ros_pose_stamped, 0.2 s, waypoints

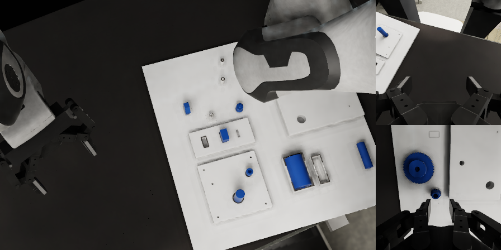R 480 -290 72, 1 1 -100, -99 15 -1, 31. L 421 119 189, -46 -12 -88, -26 97 0, 85. Camera 168 33 1017, 28 -13 -95, -42 -91 0
right_pose: {position: {x: 0.4799, y: -0.2899, z: 0.0724}, orientation: {x: -0.651, y: 0.759, z: -0.002, w: 0.007}}
right_gripper: {position: 0.0311}
left_pose: {position: {x: 0.4206, y: 0.1193, z: 0.1894}, orientation: {x: 0.128, y: -0.961, z: 0.030, w: 0.243}}
left_gripper: {position: 0.0849}

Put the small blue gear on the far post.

right_pose: {position: {x: 0.4874, y: -0.2967, z: 0.0591}, orientation: {x: -0.650, y: 0.760, z: 0.000, w: 0.002}}
left_pose: {position: {x: 0.4207, y: 0.1192, z: 0.1893}, orientation: {x: 0.128, y: -0.961, z: 0.031, w: 0.243}}
left_gripper: {position: 0.0850}
